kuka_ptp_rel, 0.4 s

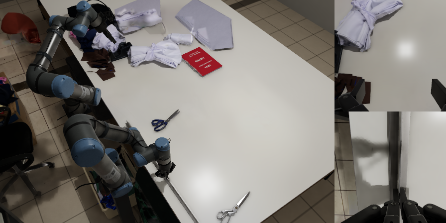R joints -93 -78 -152 -40 84 -96, 258 -483 29, 0 -11 -99, 100 4 0, 3. L joints -45 -54 -111 -86 71 41, 371 363 418, 46 -2 -89, 0 -100 2, 88. Camera -142 -1137 1566, 33 54 -77, 85 -53 0

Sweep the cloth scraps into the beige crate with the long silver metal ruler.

R: PTP_REL {A1 0.06, A2 -0.03, A3 -0.01, A4 -0.10, A5 -0.10, A6 0.08}
R: GRIP(43.1)
